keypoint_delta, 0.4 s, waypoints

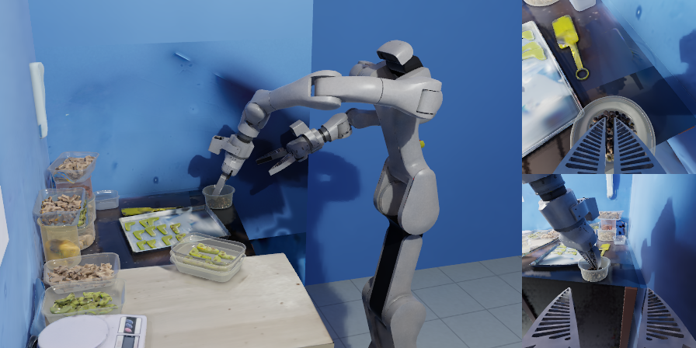R 15 702 2005, -86 38 -33, -35 1 94, 119. L -162 768 1885, -43 90 9, 19 0 98, 10. Camera 803, 0 34 94, 100 0 0

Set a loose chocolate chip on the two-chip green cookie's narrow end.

R500500500498500504502500496 L499502501501500502501500493
